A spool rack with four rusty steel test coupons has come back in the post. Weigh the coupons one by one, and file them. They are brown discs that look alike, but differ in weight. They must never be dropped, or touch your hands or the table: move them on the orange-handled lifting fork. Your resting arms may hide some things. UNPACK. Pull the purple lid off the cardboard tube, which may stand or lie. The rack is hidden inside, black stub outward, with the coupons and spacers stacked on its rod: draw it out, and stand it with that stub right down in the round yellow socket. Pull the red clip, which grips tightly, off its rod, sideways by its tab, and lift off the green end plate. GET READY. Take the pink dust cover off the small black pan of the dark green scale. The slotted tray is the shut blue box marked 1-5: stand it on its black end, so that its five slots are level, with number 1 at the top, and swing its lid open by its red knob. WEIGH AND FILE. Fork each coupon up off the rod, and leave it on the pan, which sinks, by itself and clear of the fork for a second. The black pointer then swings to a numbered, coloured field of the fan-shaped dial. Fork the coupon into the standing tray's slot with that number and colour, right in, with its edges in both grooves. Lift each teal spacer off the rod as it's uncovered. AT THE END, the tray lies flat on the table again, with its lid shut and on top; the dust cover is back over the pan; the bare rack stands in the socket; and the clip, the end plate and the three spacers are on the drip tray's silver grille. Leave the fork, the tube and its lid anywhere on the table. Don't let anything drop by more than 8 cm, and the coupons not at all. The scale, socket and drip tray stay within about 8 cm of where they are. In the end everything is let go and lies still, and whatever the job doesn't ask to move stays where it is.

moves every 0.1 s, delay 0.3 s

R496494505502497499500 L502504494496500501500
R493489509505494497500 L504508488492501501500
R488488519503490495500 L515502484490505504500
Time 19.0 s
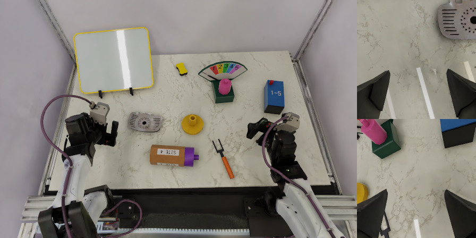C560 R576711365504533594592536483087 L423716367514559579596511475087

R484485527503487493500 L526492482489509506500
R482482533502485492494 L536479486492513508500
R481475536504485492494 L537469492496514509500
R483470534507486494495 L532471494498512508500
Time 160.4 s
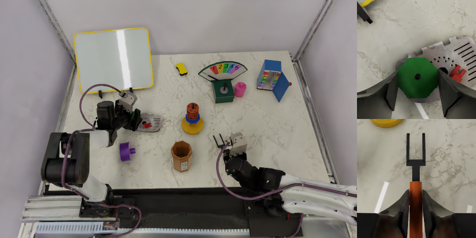C560 R542724341475551582596499529018 L448730390542550576587502450058

hold
hold
hold
hold
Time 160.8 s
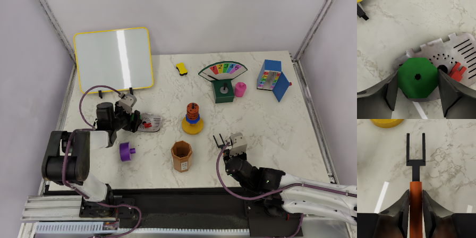C560 R542724341475551582596499529018 L449731390544550575586500449058

R497500499500495498490 L499500500500500500517
R493500497499490497490 L499500500500500500517
R488492499499483497490 L499500500500500500517
R484484502499478498490
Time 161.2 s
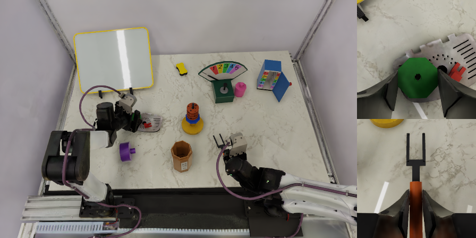C560 R542724341475551582596499529018 L449731390544550575586500449058

R482471508500475500490
R478459512501473502490
R476453514503473503490 L500498501
R477453513503472502490 L500495501501500500500
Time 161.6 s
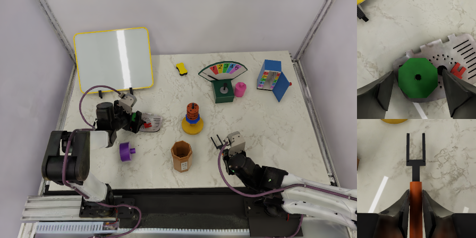C560 R541723342466554577591498541018 L449731390544550575586500449074

R481469505502476500490 L500495501
R484475511502484500490 L500492501502500500500
R486478517503490501490 L500488501
R488478521503495502490 L500486500503500500500
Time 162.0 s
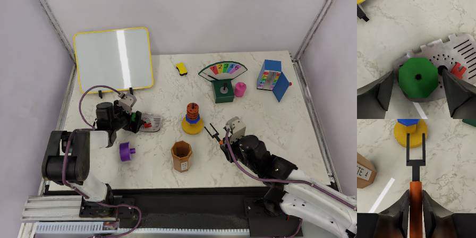C560 R537708349451548572583500556018 L448731390544550575586500449074

R488481521503497502490 L501482497501500500500
R486487516502497501490 L501479493499501500500
R487488510503496502490 L500476487
R490489507503497502490 L499473484499501500500
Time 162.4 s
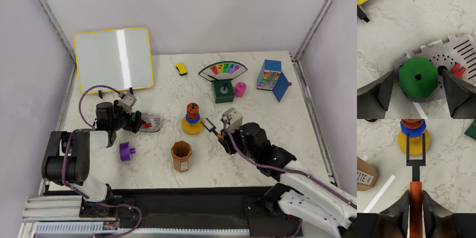C560 R535706353449551569580499559018 L448730390544549575586501449074

R492487505504497503490 L498473485
R492486504504497503490 L498478487501500500500
R492487504504497503490 L498484488
R492487504504497503490 L498489490500500500500
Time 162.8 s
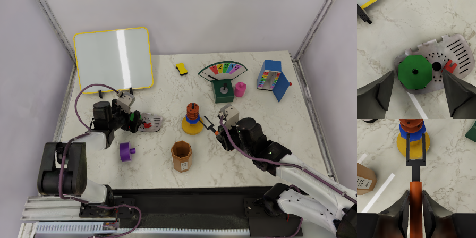C560 R534707356449553568580499560018 L448722386545548575586501448074

R493488504503497503490 L497491490500500500500
R495492503502498502490 L498490491501500500500
R497496502 L498491491501500500500
L499494491
